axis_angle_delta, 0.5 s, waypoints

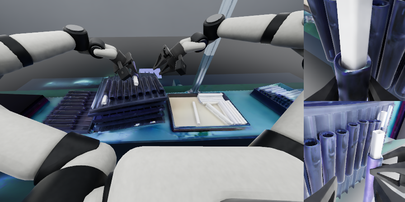R 478 31 370, -5 71 -70, -18 68 71, 40. L 518 155 326, 27 -47 -84, -19 83 -53, 29. Base. Camera 62 59 597, 69 0 -72, 0 -100 0

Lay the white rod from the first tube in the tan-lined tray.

right position: 0.0 0.0 0.0; rotation: 0.97 0.23 -0.13 0.8; gripper: 4.0
left position: 1.1 -5.5 0.2; rotation: -0.98 -0.18 0.11 13.3; gripper: 1.7
base: 0.0 0.0 0.1
